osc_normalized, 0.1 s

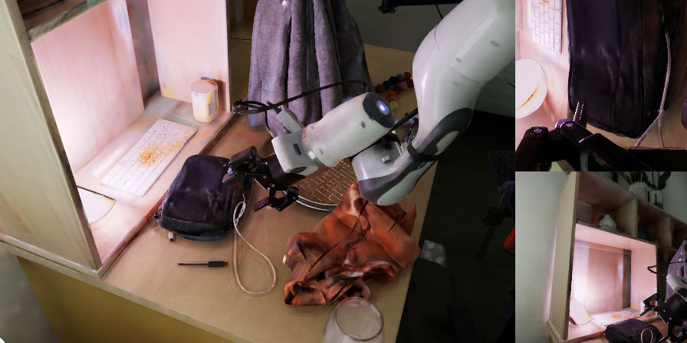R 735 2 87, 71 -9 -70, -69 8 -72, 86. Camera 648 722 761, 5 -76 -65, -100 -7 0

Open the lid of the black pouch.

[0.023, -0.005, -0.017, 0.000, 0.000, 0.000, -1.00]
